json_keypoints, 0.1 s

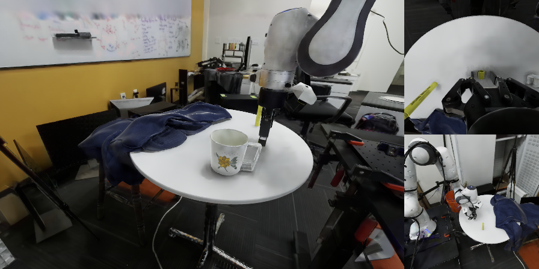R 424 -21 20, -2 -1 -100, 9 100 -2, 51. Camera 460 521 282, 27 -85 -45, -94 -33 4
{"arm": {"points": [426.8, -19.8, 140.2, 421.4, -56.7, 20.8, 427.5, 13.8, 19.7]}}

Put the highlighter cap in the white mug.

{"arm": {"points": [427.4, -21.4, 137.0, 423.2, -56.3, 17.0, 428.9, 13.9, 17.0]}}
